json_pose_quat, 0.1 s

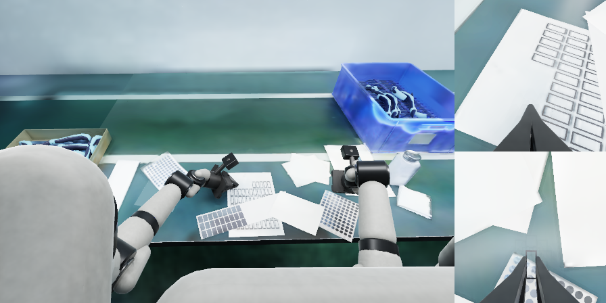R 524 -306 52, 55 -5 -84, -10 -100 0, 9. L 552 34 13, 26 -75 -61, -93 -37 6, 0. Base. Camera 63 62 653, 72 0 -70, 0 -100 -1
{"right": {"position": [0.524, -0.306, 0.052], "rotation": [0.012, 0.957, -0.048, 0.287], "gripper": 0.009}, "left": {"position": [0.552, 0.034, 0.013], "rotation": [0.268, 0.751, -0.492, 0.350], "gripper": 0.000}, "base": [0.000, 0.000, 0.000]}

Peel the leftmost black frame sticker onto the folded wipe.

{"right": {"position": [0.523, -0.319, 0.052], "rotation": [0.009, 0.956, -0.051, 0.290], "gripper": 0.003}, "left": {"position": [0.551, 0.036, 0.011], "rotation": [0.263, 0.758, -0.487, 0.345]}}
